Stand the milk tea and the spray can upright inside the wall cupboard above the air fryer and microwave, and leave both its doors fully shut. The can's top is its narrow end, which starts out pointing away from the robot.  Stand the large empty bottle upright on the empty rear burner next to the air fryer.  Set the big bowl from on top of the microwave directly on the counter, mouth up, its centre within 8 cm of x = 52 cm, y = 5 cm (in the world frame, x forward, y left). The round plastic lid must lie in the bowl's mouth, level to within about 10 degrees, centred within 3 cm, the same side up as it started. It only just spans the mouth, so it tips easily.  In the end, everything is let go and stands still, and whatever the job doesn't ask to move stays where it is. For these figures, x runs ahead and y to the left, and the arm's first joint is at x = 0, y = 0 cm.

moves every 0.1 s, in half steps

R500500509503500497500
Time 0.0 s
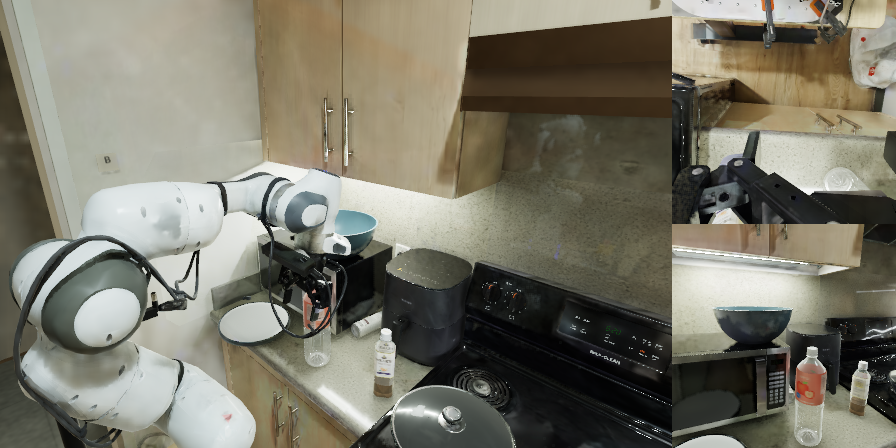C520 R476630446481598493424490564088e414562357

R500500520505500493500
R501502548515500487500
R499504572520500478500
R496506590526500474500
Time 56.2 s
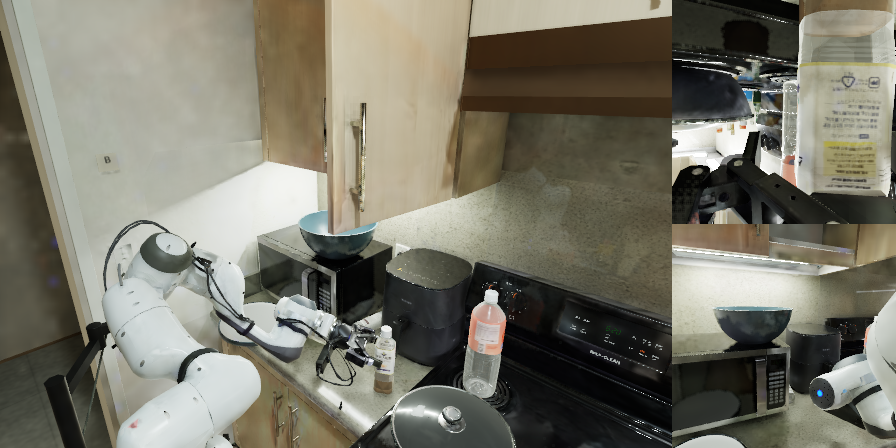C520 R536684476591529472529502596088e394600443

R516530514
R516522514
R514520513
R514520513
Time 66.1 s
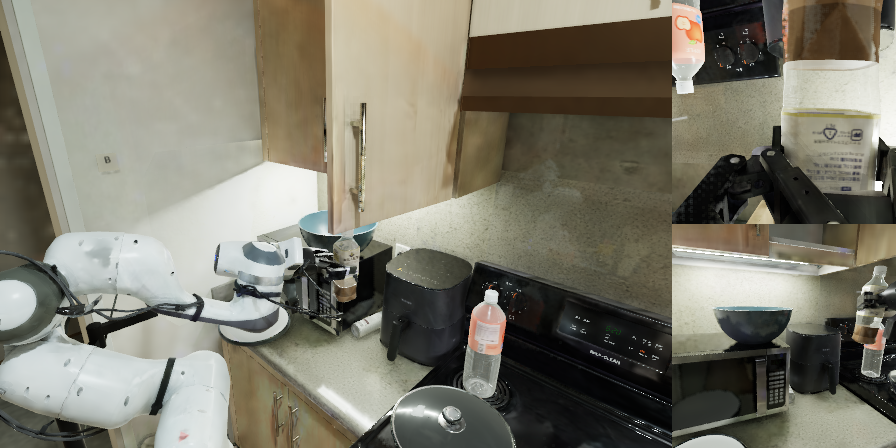C520 R507608479585525546454492588057e375583378

R444350519503458499490
R457356529498460504490
R474356543496466505490
R486354551494470508490
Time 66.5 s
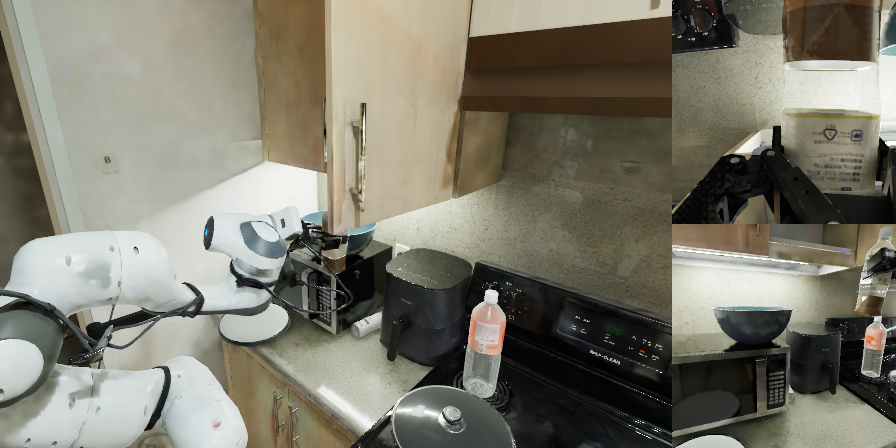C520 R501588480574526562438492578057e394575349

R500350559492476508490
R509344563490480507490
R524342570489488504490
R532340575490496502490
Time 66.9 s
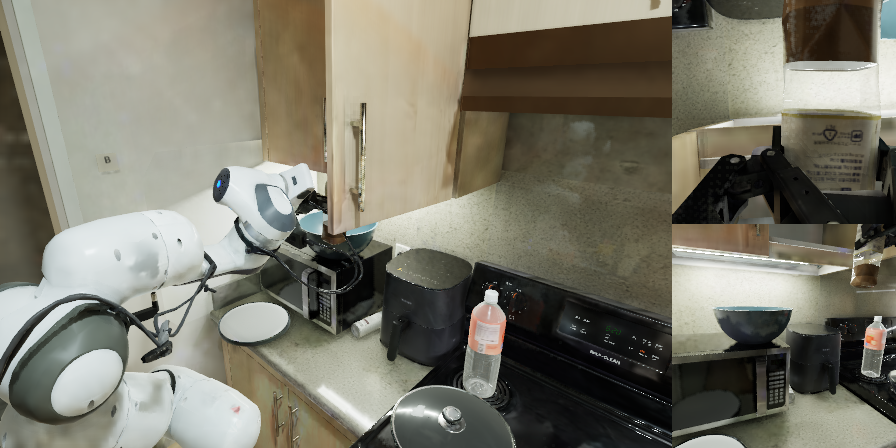C520 R502569487567532567431494572057e415569341

R544342583491504500490
R533380569496506500490
R540382574496510498490
R544378578499516497490
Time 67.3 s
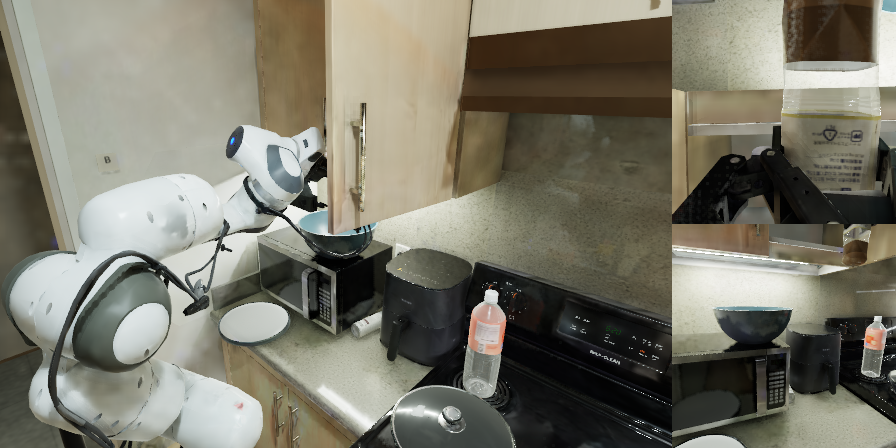C520 R510554496570535563434498575057e423562351

R548360584500522496490
R534382567502516496490
R544384574504520495490
R557386575506522496490
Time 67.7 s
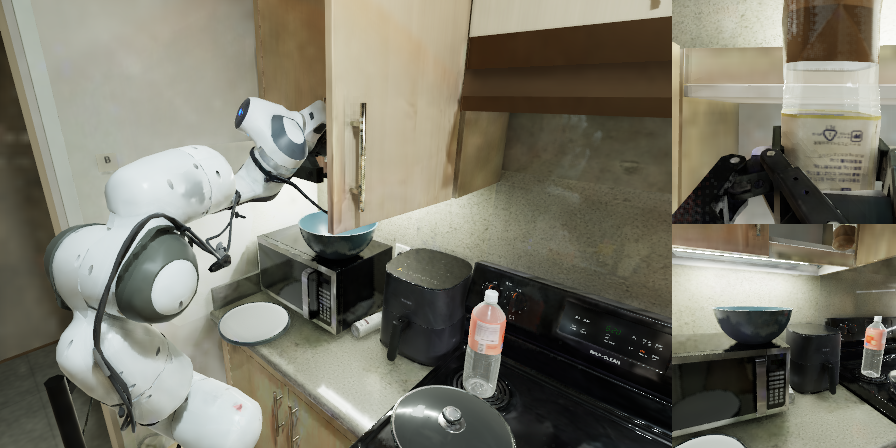C520 R517541505576534555441502580057e427557365

R556398566509522495490
R548412560511518496490
R537430549511514496490
R526440535511512496490
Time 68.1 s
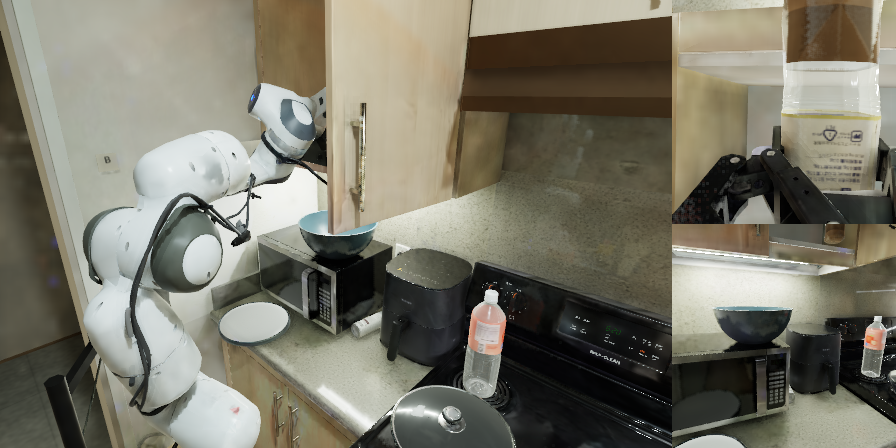C520 R525533513581532549447503585057e431555378

R517444525511510496490
R510448517510508498490
R504452515510508498490
R503450514510508498490
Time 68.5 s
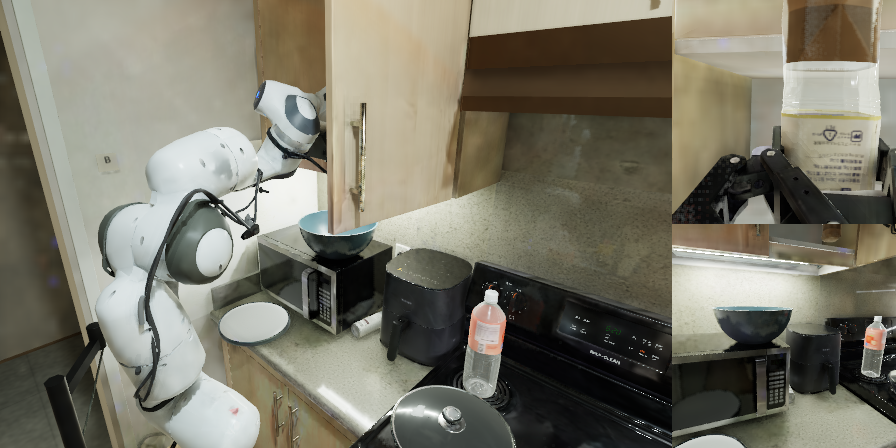C520 R528531515583531547450503586057e434555383

R504450515511508496490
R499454513510508498490
R496460509510506498490
R493466506509504500490
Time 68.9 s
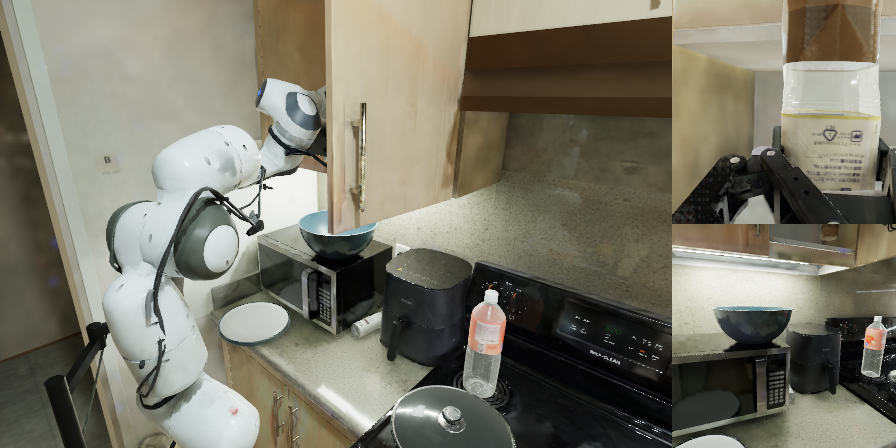C520 R530529517584529545452503588057e435555385

R490468502509502500490
R489468500509502500490
R487468499509502500490
R489474500507502499490
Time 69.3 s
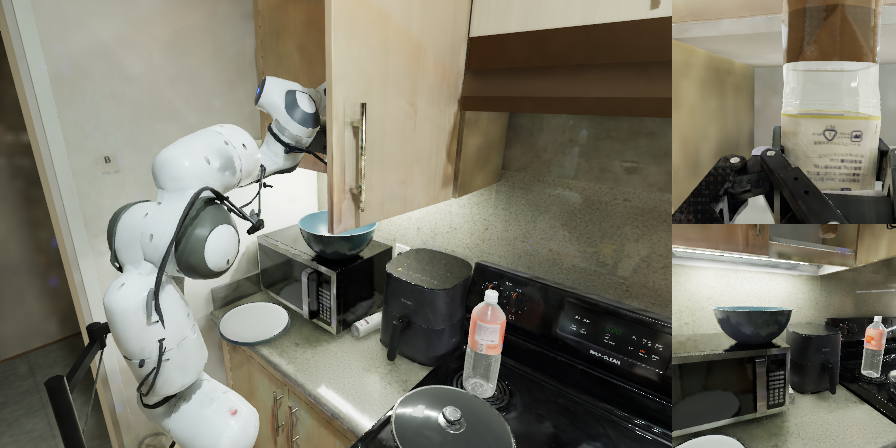C520 R529526517585528545452501588057e435555386

R491484500
R496494500
hold
hold
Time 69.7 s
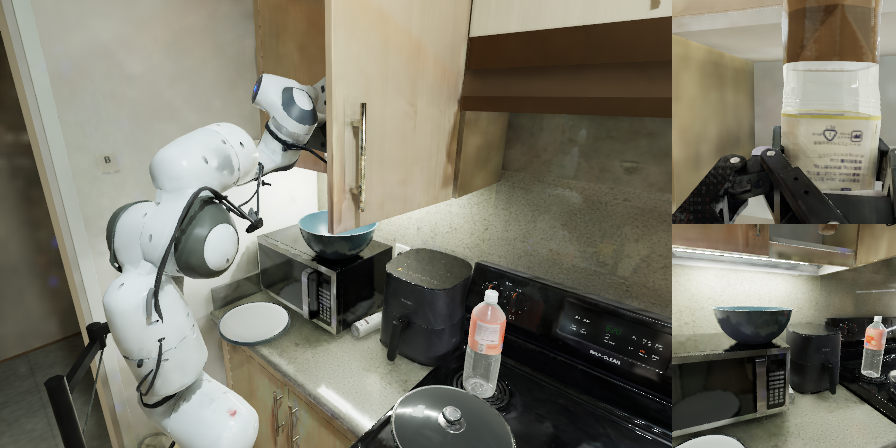C520 R528524517585527545453500588057e434555386

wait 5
R505500502
R510500507
R526498516
R539496526498500499490
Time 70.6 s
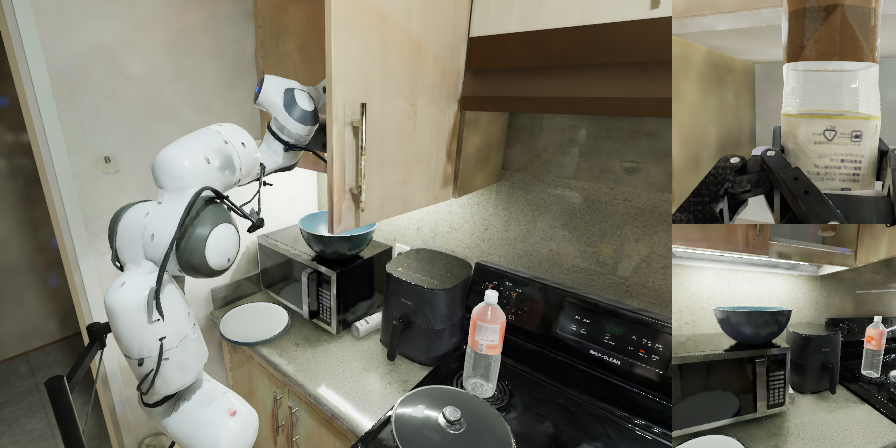C520 R530525518585527545453500589057e435555387

R554494537497498497490
R561492544
R563492545497496497490
R559490545498496495490
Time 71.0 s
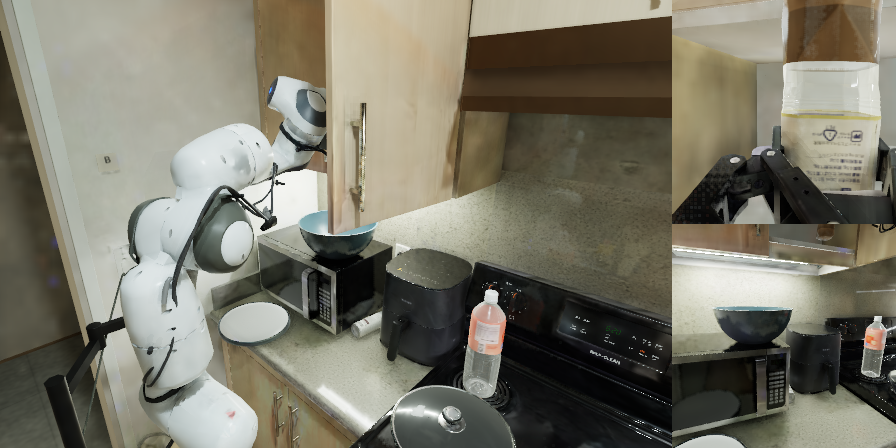C520 R538526522586528543455501589057e440556393

R553488543498494495490
R548488541500494496490
R545486537499494497490
R543486536499494497490
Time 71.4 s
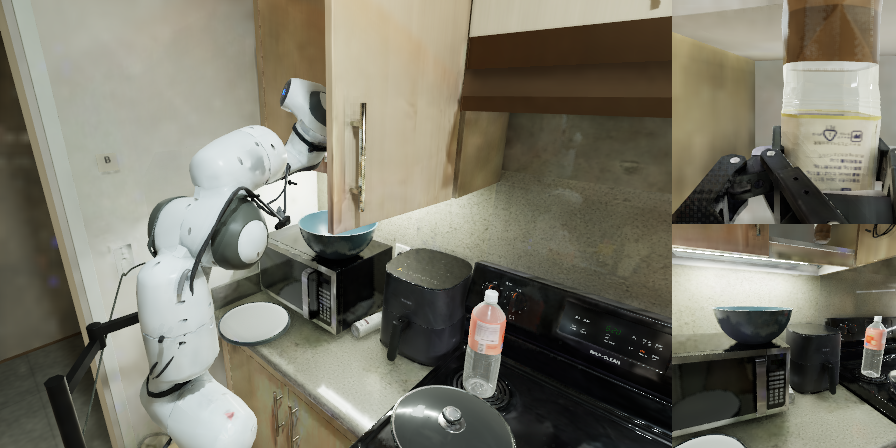C520 R545526526586527543455501589057e444557399

R541486536499494497490
R540488537499494497490
R540490537498492499490
R540490539498492499490
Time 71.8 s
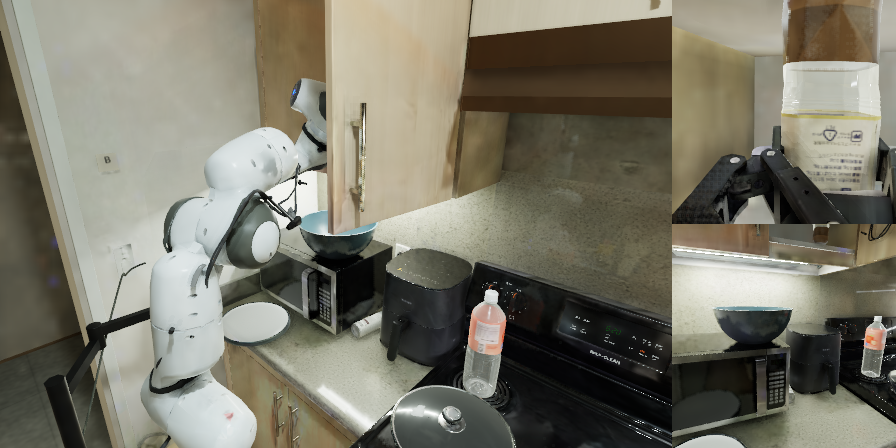C520 R551526529587527542456502590057e448559404

R529490533500492500490
R526490531500492500490
R520490529500492500490
R517490527498492499490
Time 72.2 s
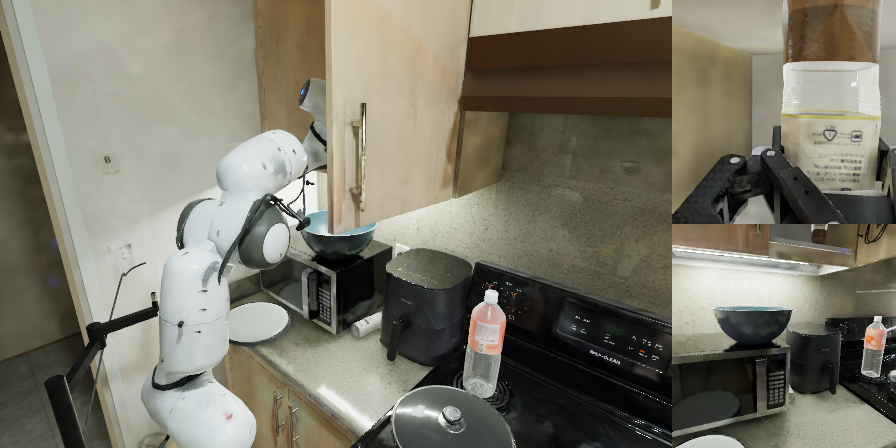C520 R555526531587527542456501590057e452561408

R512490523498492499490
R512492523498492499490
R512494523500492500490
R508496521500494500490
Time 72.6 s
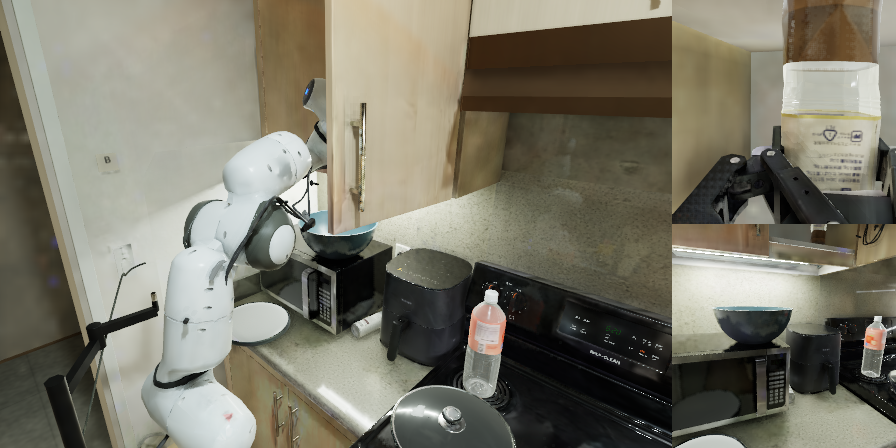C520 R558525533587526543456501590057e454562411

R503496519498494499490
R499496517498492499490
R496494514498492499490
R494496513498492499490
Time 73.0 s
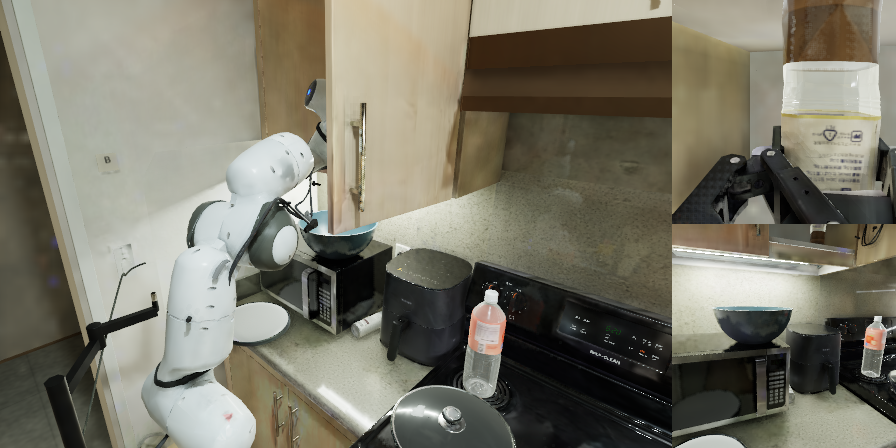C520 R559526534587526543455501590057e455563412

R493498512498492499490
R493500510498494499490
R496504509
R497508507
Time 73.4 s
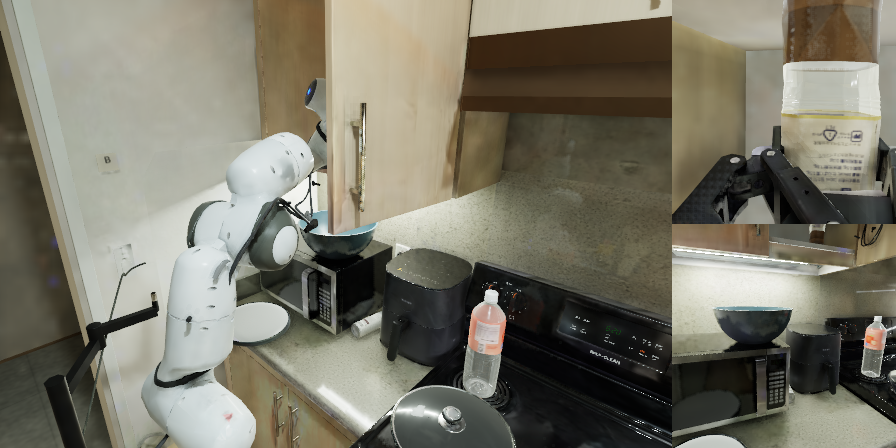C520 R558525534586526544454502589057e455563412

R498506505
R498504505
R497504503
R497502503
R497502503
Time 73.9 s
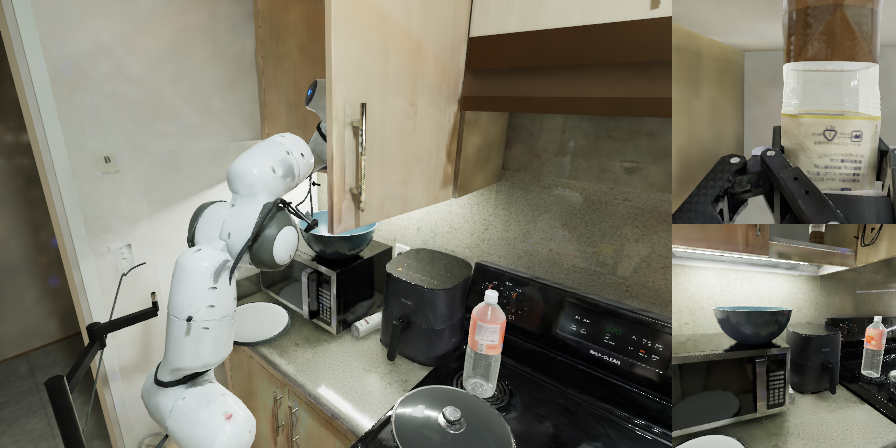C520 R558526535586526544454502589057e455563412

R497504503
R497504501
R498506499
R498504499
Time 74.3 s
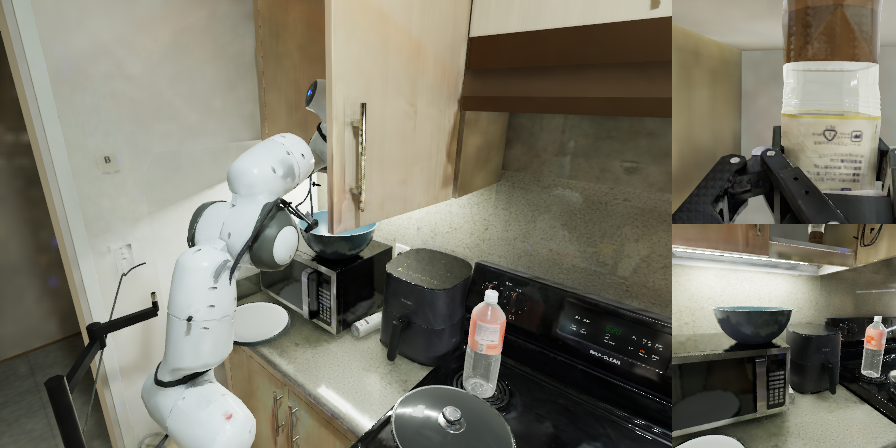C520 R558526535586526545453502588057e455563412

R499504497
hold
hold
R497500497
R497498497
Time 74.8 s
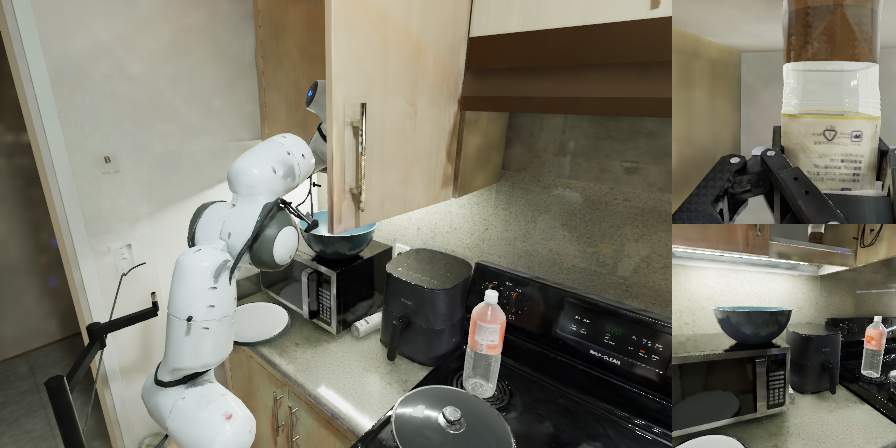C520 R558526535585526545453502588057e455563412

R497500497499500502532
R497500497499500502532
R497500497500500500532
R499500497500500500524
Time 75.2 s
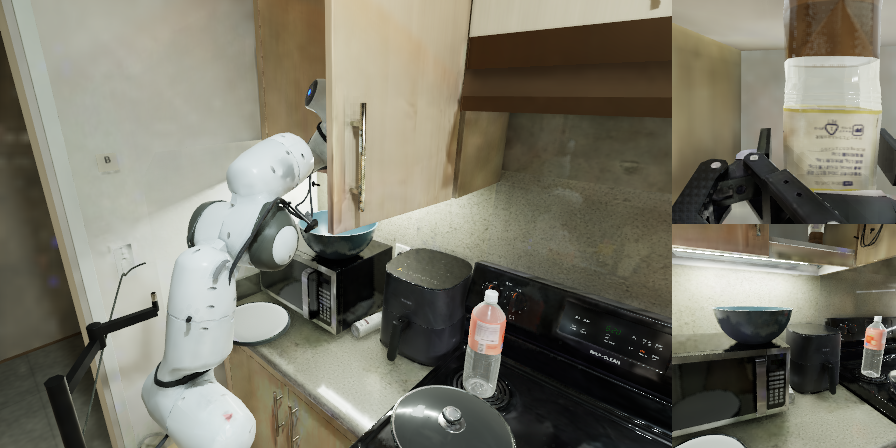C520 R558525535585526545453502588078e455563412

R500506500499500502514
R502508501499500502505
R502508501
R502504501
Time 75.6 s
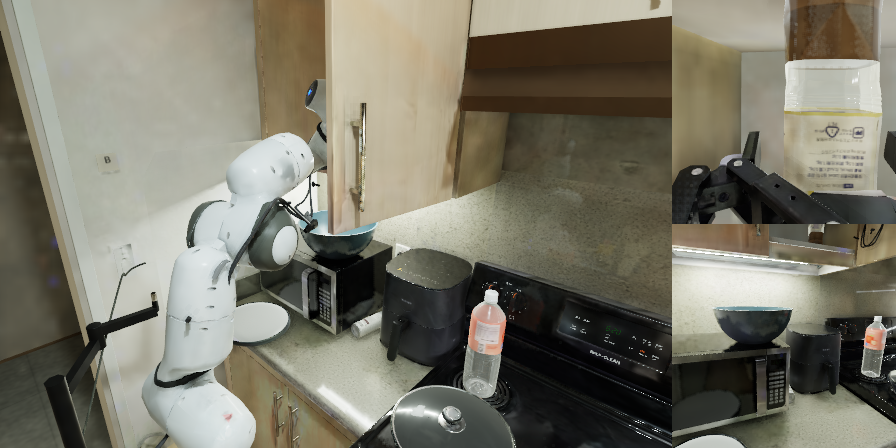C520 R558526535585526545453502588088e455563412

hold
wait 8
R491498496
R482498490
R457500479
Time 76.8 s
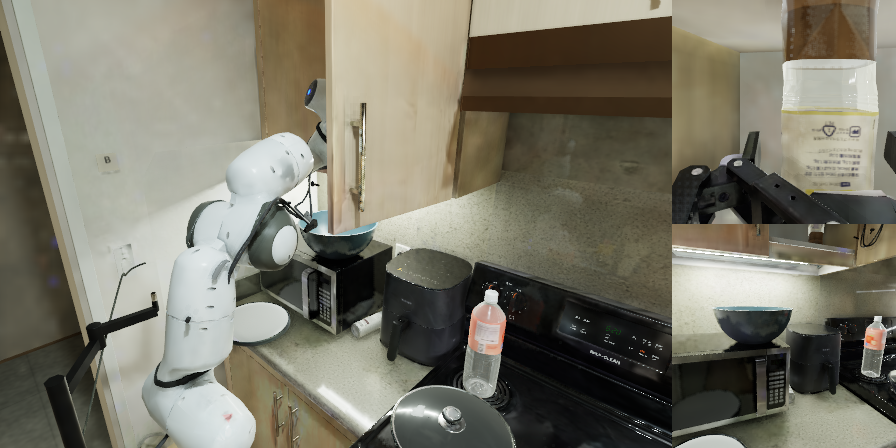C520 R557526535585527546452502588088e454563411

R435504465
R417514455496500498500
R408522446495498498500
R428524451
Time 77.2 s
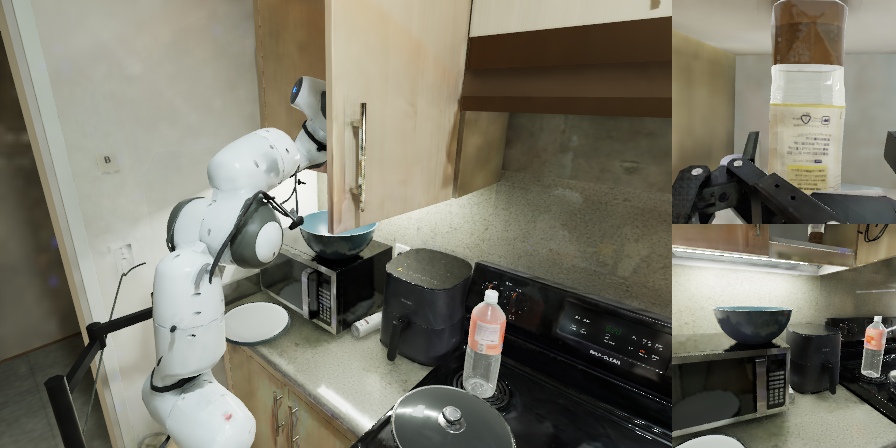C520 R546526532584528547450504586088e448559404

R434540456490494498500
R441554461485490495500
R447576472476480494500
R451590478468474493500
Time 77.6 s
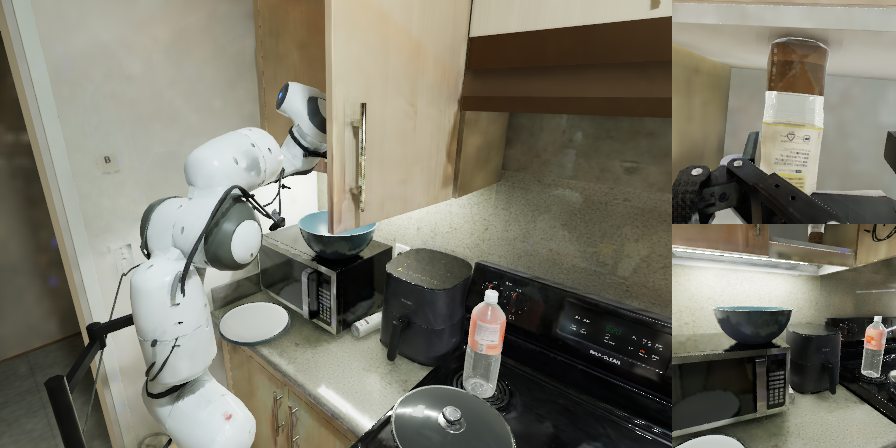C520 R537532529581531550444513582088e441556396

R458600482464468493500
R464602482461468494500
R478574481474476495500
R477572483474476495500
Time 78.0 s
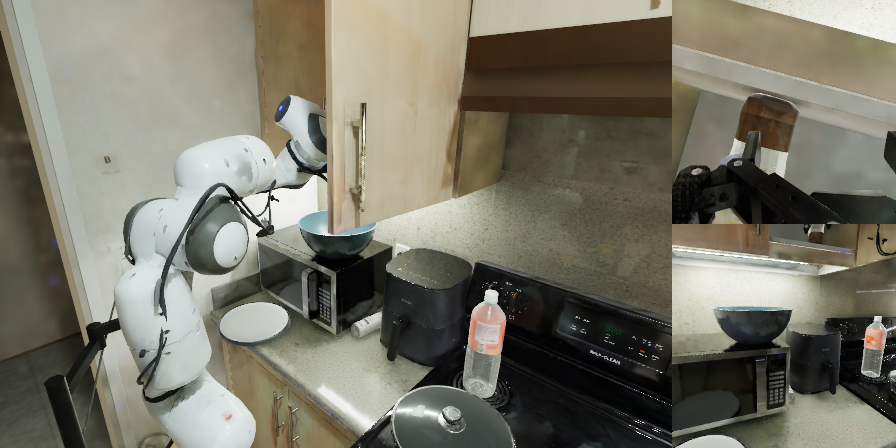C520 R532546528574539555434528569088e437555391

R475574487470472493500
R478558490476478494500
R477564492476476494500
R475570493474474495500
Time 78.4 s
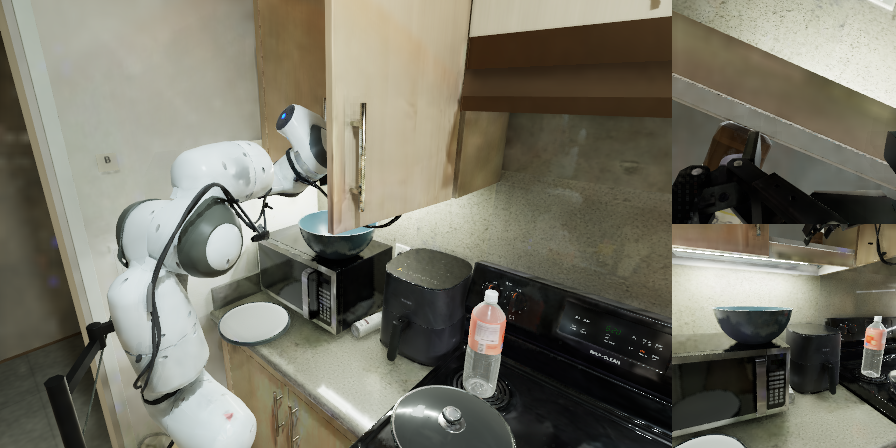C520 R529556528568545557427539556088e436555388

R479560493478476495500
R480568491478476495500
R480574491476474494500
R482568492480476496500
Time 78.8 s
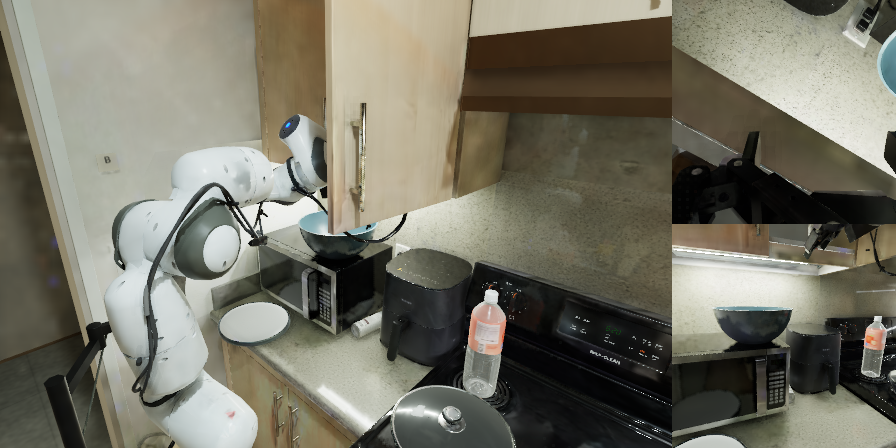C520 R526568528562552559422547541088e435555386

R482574492480476496500
R482578492478476495500
R482574492480478496500
R484580493480476496500
